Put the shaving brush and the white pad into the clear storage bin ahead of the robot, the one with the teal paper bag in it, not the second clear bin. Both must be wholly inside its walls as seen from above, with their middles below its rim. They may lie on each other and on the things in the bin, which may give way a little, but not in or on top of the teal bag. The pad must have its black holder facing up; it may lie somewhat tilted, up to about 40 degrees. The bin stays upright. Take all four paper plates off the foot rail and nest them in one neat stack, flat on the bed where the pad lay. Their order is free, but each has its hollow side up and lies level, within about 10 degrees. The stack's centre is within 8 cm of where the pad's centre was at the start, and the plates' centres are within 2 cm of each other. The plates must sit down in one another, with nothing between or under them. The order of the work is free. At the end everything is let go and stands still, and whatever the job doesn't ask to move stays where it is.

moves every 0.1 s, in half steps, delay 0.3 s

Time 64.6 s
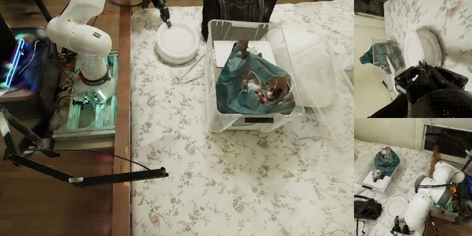C562 R494741530539555426477584550010e439630491

hold
R499516502498502499490
R496530501494502498490
R494550500492504499490
R491570501488504498490
R494570506491504497490
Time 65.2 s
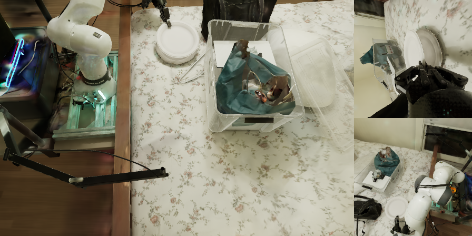C562 R494741529539555426477584550010e439630491

R497560509493504495490
R498538512495502496490
R501520515496502494490
R501508515498502495514
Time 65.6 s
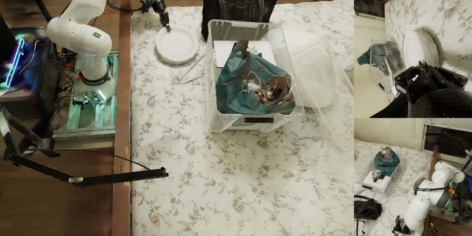C562 R493749528538553424477585547010e439635493

R501506515498502495510
R500506511497502497510
R500506511
R492504523501502498500
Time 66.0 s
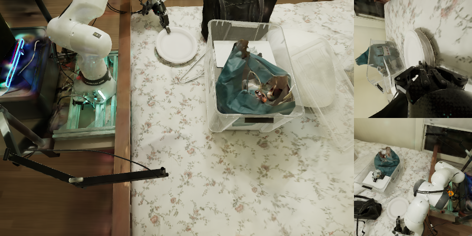C562 R492751528538552423477585547015e439638494

R487502536506502502500
R478494556515500505500
R472488568520500509500
R472458568520500509539
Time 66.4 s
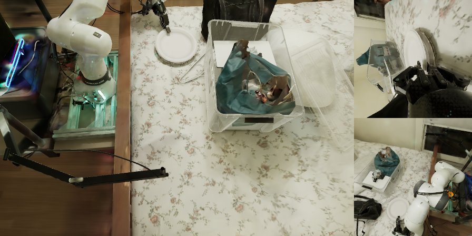C562 R492752529537552423478586547020e439640495

R476432563518500509539
R483408549512498508536
R486392535506498506527
R489406519504498506518
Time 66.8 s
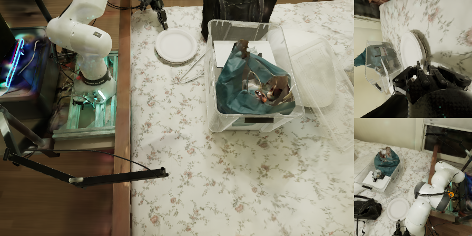C562 R488751538536558427477582553028e437640495

R490426511502498505509
R493456502
R495474496
R498486495
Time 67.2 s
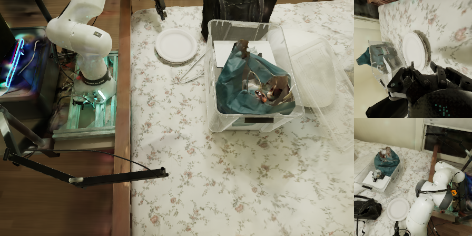C562 R486738544535561429476579556060e436634494

R498488493
R498488495
R498488495
R498488495
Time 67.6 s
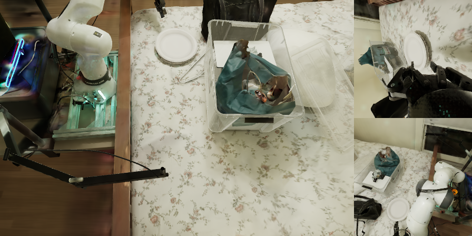C562 R486735544535562429476579557060e435633494

R498488495
R498490495
R499494496
R499498496
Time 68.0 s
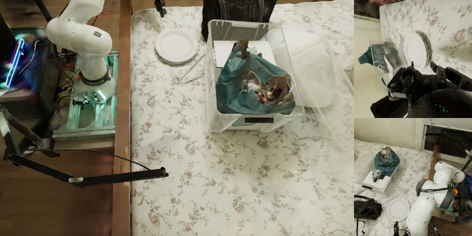C562 R486735544535562429475579556060e435632494

R501502496
R503504499
R502506501
R501504504
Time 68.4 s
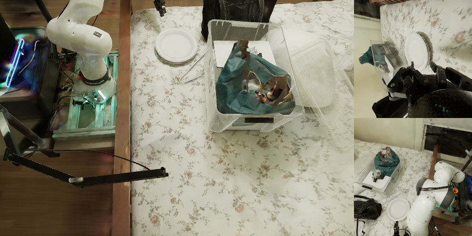C562 R485733544535562429474579556060e435631493

R501504504
R501504504
R502504505
R502504505
R502504505
R503502503
R501502503
hold
